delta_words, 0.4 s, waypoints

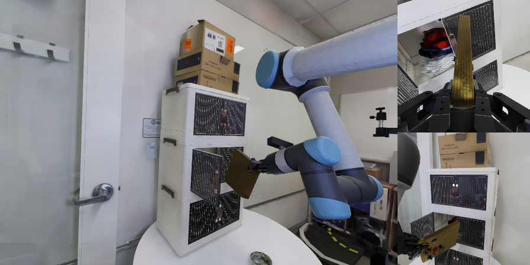R 238 162 648, -29 42 86, 94 27 19, 25. Camera 623, 0 3 100, 100 -5 0

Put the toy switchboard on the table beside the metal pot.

R right 2 near 5 cw 2 close 25
